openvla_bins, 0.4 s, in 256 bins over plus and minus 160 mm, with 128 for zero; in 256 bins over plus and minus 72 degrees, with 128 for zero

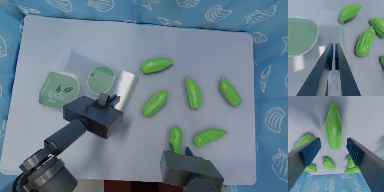R 122 187 535, 1 -12 99, -98 -22 -2, 54. L -102 12 549, 35 -36 87, 91 35 -22, 5. Camera 637, 4 -12 -99

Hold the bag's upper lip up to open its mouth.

128 128 128 128 128 128 187 125 142 114 124 138 133 0
